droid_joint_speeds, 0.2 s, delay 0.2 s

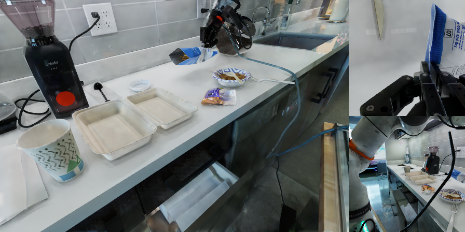R joints -34 45 -5 -67 38 92 -33, 632 -295 100, 13 60 -79, 19 77 61, 5. Camera 242 450 303, 52 -65 -56, -81 -58 -8

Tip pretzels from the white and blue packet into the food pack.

[0.00, -0.01, 0.00, -0.01, 0.00, 0.00, 0.00, 1.00]
